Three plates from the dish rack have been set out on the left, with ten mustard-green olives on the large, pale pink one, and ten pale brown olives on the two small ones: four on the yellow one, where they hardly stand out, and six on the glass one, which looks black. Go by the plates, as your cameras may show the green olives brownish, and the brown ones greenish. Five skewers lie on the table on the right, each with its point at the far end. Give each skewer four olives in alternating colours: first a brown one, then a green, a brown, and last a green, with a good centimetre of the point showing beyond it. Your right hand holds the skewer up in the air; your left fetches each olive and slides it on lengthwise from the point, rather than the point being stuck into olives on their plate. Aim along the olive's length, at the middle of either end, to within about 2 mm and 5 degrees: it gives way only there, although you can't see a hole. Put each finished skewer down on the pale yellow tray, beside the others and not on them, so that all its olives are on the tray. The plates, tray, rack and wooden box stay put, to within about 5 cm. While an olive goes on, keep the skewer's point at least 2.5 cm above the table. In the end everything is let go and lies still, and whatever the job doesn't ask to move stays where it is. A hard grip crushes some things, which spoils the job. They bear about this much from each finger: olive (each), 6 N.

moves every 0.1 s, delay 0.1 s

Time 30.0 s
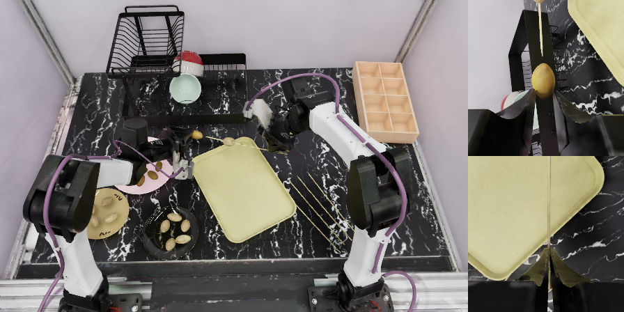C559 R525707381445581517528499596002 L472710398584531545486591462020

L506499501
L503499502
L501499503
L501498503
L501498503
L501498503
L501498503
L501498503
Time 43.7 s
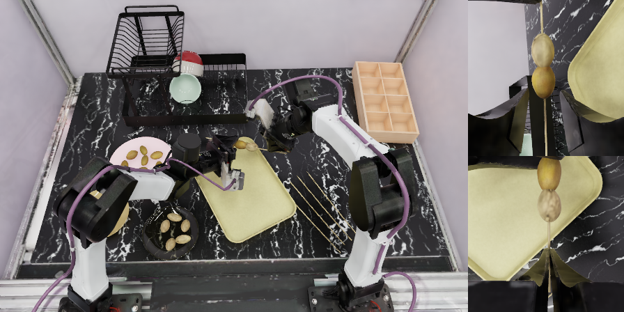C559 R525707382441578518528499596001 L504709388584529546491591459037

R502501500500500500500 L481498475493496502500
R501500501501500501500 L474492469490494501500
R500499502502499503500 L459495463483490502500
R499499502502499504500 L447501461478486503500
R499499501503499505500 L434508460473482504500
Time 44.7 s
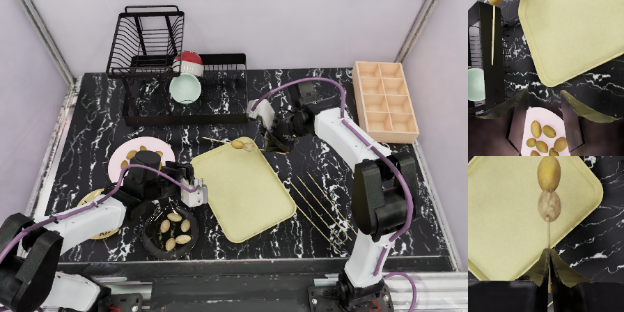C559 R523706381435573519527499596002 L469711366566554552502568426037

R506505500 L428524447463482496500
R505504500 L431524444463483493500
R505504500 L433521446464482490500
R505505500 L435518449466482488500
R505505500 L440513458470482487500
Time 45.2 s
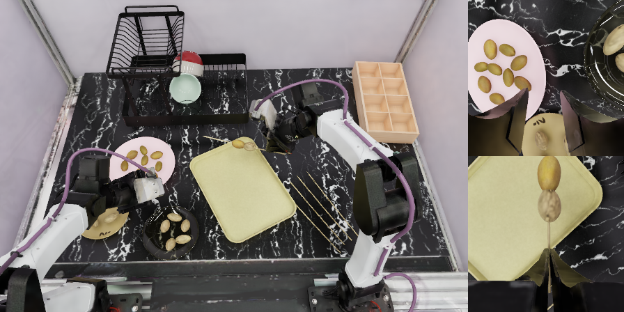C559 R524706381433572519527499596002 L436717355552571548530537412037

R505505500 L446507468475482486500
R503503500 L461506478480485486500
L473507482484488486500
L492505486489493488500
L502502491493497489500
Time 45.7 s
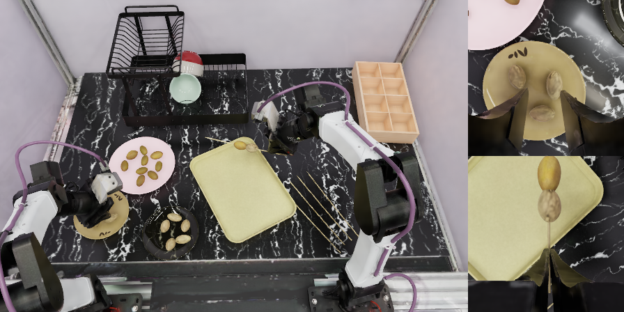C559 R525708381433571519527499596002 L413724346546579540556508418037

L507497495497499491500
L508494497498500492500
L507492498500500493500
L506491499500500493500
L506492499500500494500
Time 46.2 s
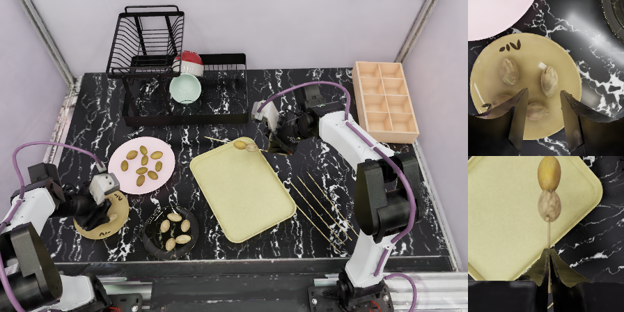C559 R525708381433571519527499596002 L413726345548580537558503418037

L506492499500500494500
L506493499500500494500
L505495499500500496500
L503497499
L502499499
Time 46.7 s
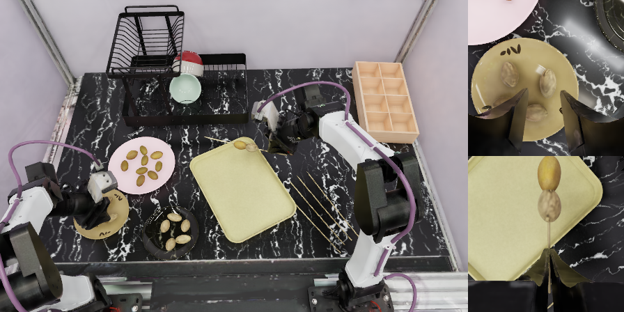C559 R525708381433571519527499596002 L414724345552577537558500419037

hold
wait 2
L499501500501501501500
L499502500501502501500
L499504499502504501500
L498506497501504501500
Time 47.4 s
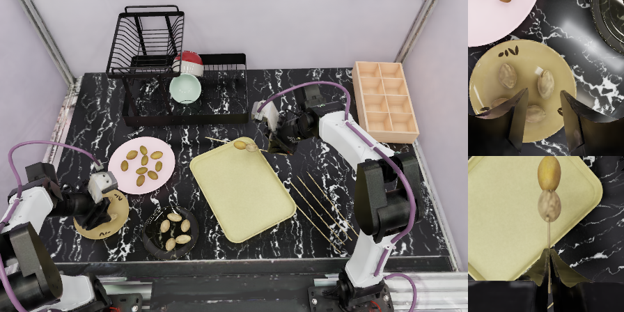C559 R525708381433571519527499596002 L414724345553577537557500418037

L498509497501504500500
L499513496500504500500
L500516496499503499500
L501518495
L502519495
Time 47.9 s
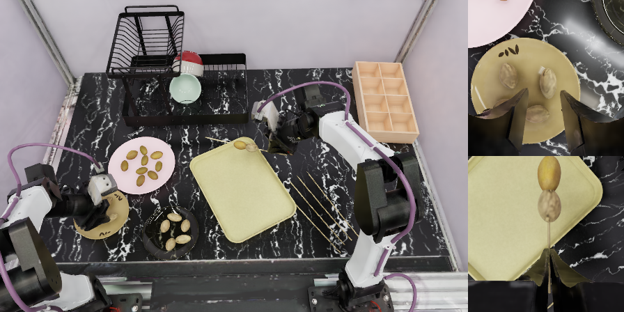C559 R525708381433571519527499596002 L413725345553577536554502416037

L502520495
L502520495
L502519496
L502516496499500499500
L502512496
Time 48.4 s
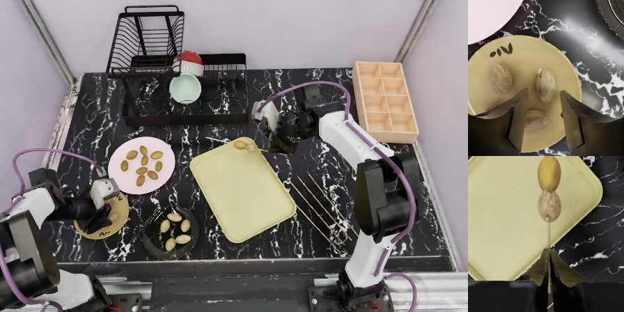C559 R525708381433571519527499596002 L414730344554577535553501415037

L501510497
L502508496
L502508495
L502508495
L502507495498500500495
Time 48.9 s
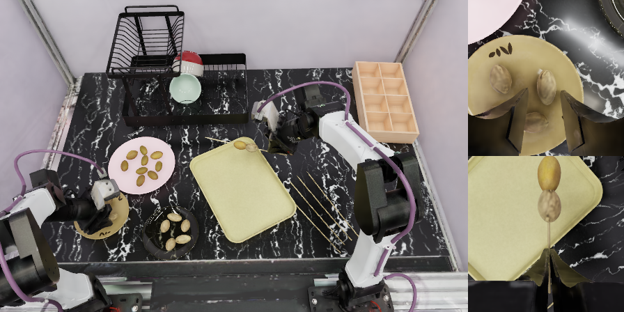C559 R525708381433571519527499596002 L414731344554576535553501415037

L501505497499500500495
L500502499500500500495
L500501500500500500495
L500500500500500500495
L500500500500500500495
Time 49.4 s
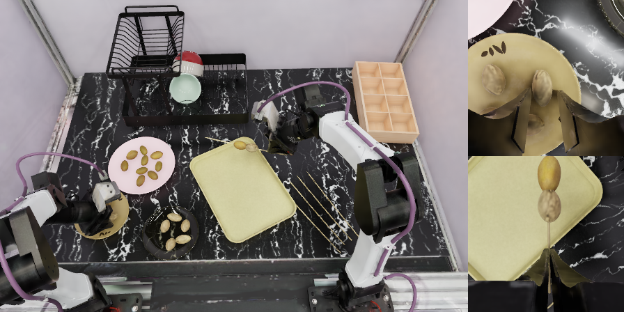C559 R525708381433571519527499596002 L414732343554577534553500415030

L500500500500500500495
L500500500500500500495
L500500500500500500495
L500500499499500500495
L500500499499500500495
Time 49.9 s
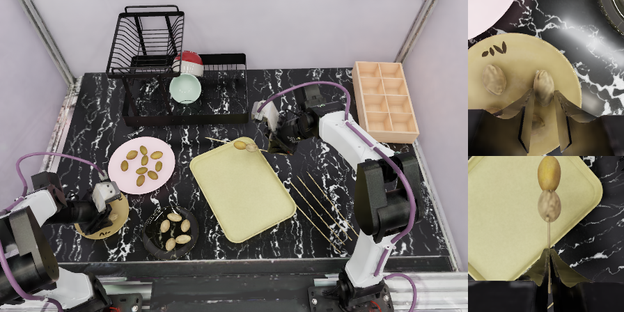C559 R525708381433571519527499596002 L414732343554576535553500415022

hold
hold
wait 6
L501499499499500500495
L502498496498500499495
L502493495498500499495
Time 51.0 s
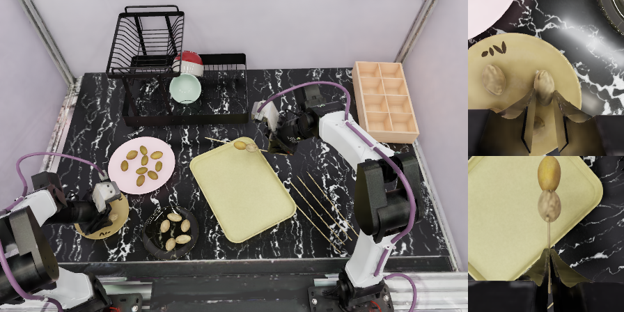C559 R525708381433571519527499596002 L414733343554577534553500415019

L502488494497499499508
L500479501500499501500
L497471510504499503500
L501466528513502507500
L506464540518506511500
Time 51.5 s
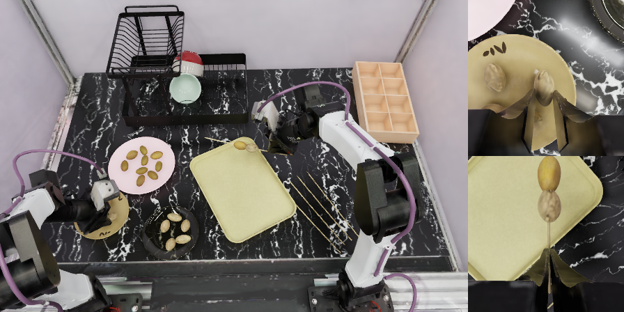C559 R525708381433571519527499596002 L414728344554576535553501415019

L524467551525513513500
L534468562531517516500
L544468571537521516500
L549467576541522514500
L551466578544522511500
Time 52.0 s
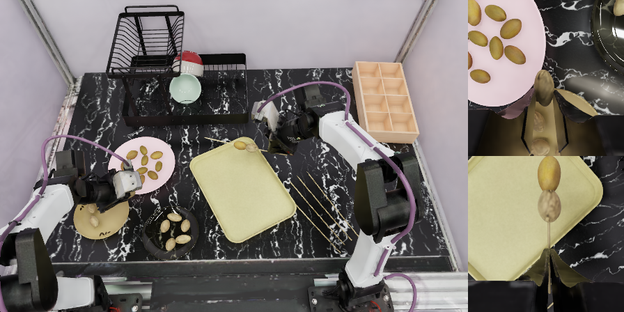C559 R525708381433571519527499596002 L429720358556572540528529409019

L553466579546522509500
L553464580547523506500
L555459580549524503500
L554458578548523500500
L555459573546523497500
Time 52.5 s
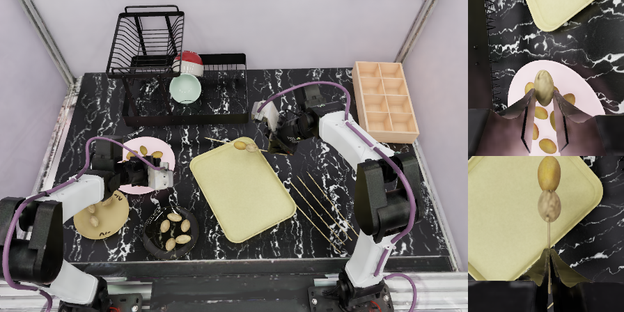C559 R525708381433571519527499596002 L450718379566559547498564423019

L552462559540521495500
L547465549535518495500
L539467532528514495500
L533469520523511495500
L524472512518507496500
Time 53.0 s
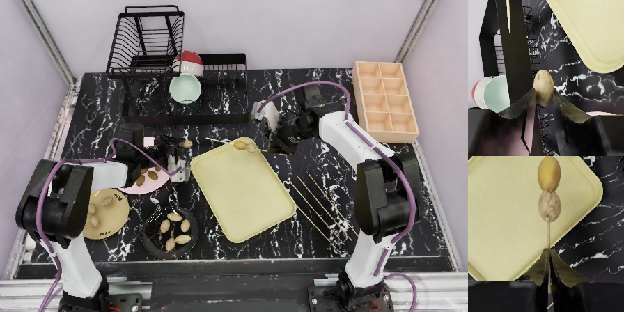C559 R525708381433571519527499596002 L466716394578542547486584448019

L518475508515505496500
L512478508512503497500
L509481507510502497500
L507484506508502498500
L507485505507501498500
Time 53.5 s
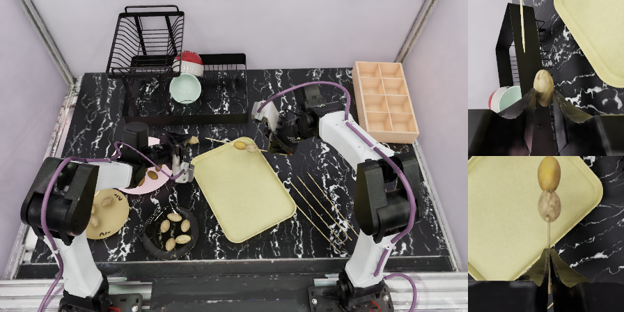C559 R525708381433571519527499596002 L470713395581537546485588456019

L507485505507501498500
L506486505507501498500
L505487505506501498500
L503490504504500499500
L502494503
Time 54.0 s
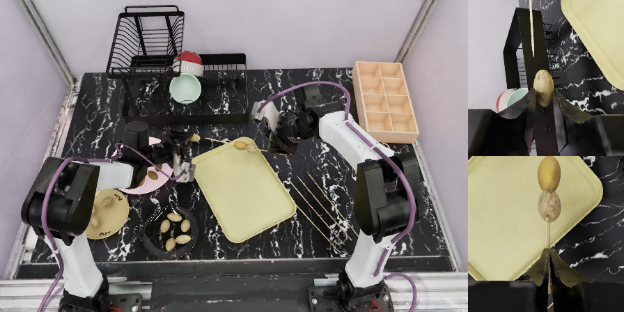C559 R525708381433571519527499596002 L471711396582534547486591460019

L501496502
L500497502
L499498502
L499498502
L499499502
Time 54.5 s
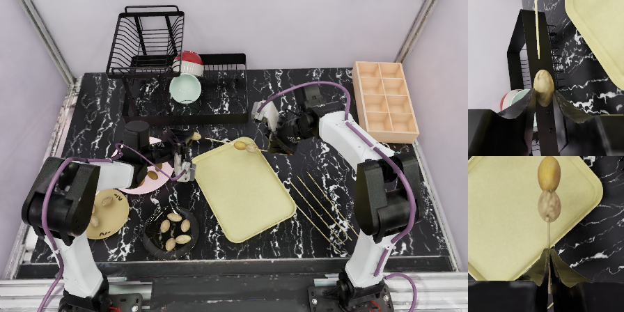C559 R525708381433571519527499596002 L472710396582532547486591461019

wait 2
L498501500
L498502500
L498502500
L499501500
L499501500
L499501500
L499501500
L501501499500500500500
L504500498
L507500497500502500500
L510499496
